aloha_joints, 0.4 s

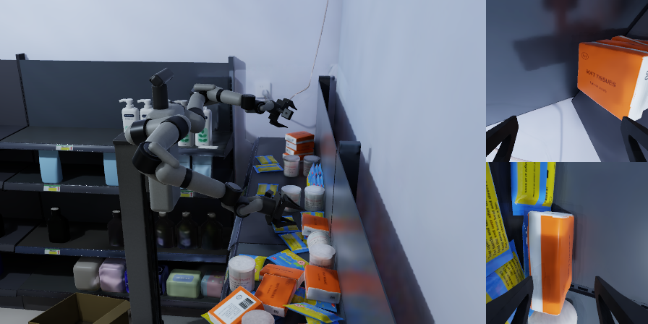R joints -14 88 -29 -120 -15 7 5, 517 -324 78, 90 20 -38, 37 7 93, 54. L joints 26 104 58 -140 23 72 -28, 490 411 222, 70 48 -52, -43 -29 -85, 90. Camera 473 -1756 788, -9 94 -34, 100 9 0
[0.452, 1.818, 1.015, -2.444, 0.409, 1.262, -0.483, 1.00, -0.250, 1.528, -0.514, -2.098, -0.270, 0.125, 0.081, 0.60]

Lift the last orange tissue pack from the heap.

[0.452, 1.818, 1.015, -2.443, 0.409, 1.262, -0.482, 1.00, -0.190, 1.497, -0.456, -2.089, -0.306, 0.142, 0.061, 0.62]
